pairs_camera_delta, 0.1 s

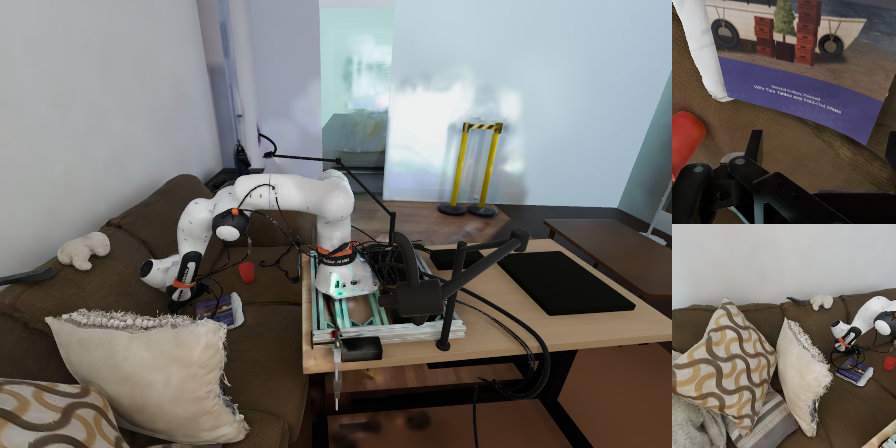R -608 334 1459, 24 51 83, -83 55 -9, 89. Camera 992, 0 -90 -43

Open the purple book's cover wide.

position x=+1 y=+0 z=+0 rotation rx=+0.0 ry=+0.1 rz=+0.1 grip=-1
